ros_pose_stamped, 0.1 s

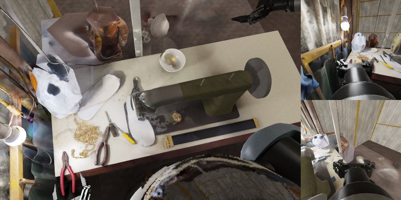R 420 -580 285, 72 37 -59, 48 -88 3, 103. L 288 238 97, 93 -14 -34, -15 -99 -1, 88. Camera 106 16 927, 29 -20 -93, -57 -82 0
right_pose: {position: {x: 0.4197, y: -0.5799, z: 0.2852}, orientation: {x: -0.863, y: -0.225, z: -0.441, w: 0.099}}
right_gripper: {position: 0.1032}
left_pose: {position: {x: 0.2876, y: 0.2381, z: 0.0968}, orientation: {x: 0.816, y: -0.064, z: 0.573, w: 0.038}}
left_gripper: {position: 0.0883}

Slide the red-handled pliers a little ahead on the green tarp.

left_pose: {position: {x: 0.2802, y: 0.2512, z: 0.0762}, orientation: {x: 0.830, y: -0.072, z: 0.552, w: 0.042}}
left_gripper: {position: 0.0881}
